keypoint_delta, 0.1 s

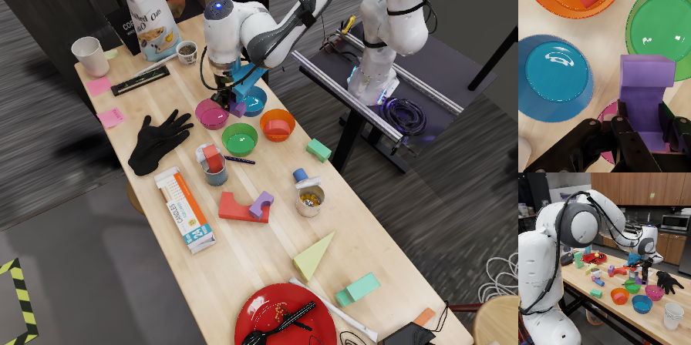R -99 839 681, -1 100 0, -56 -1 -83, 31. Camera 962, -1 89 46, 100 1 0

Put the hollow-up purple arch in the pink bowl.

R450513518487499478521500528
